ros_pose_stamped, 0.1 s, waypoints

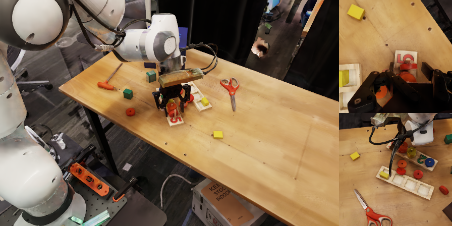R 478 -56 38, -19 -32 -93, -88 48 1, 58. Camera 20 -427 698, 50 43 -75, 65 -76 0
pose: {position: {x: 0.4784, y: -0.0561, z: 0.0384}, orientation: {x: 0.502, y: -0.844, z: 0.092, w: 0.166}}
gripper: {position: 0.0580}

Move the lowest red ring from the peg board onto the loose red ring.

pose: {position: {x: 0.4769, y: -0.0570, z: 0.0398}, orientation: {x: 0.504, y: -0.842, z: 0.101, w: 0.164}}
gripper: {position: 0.0581}
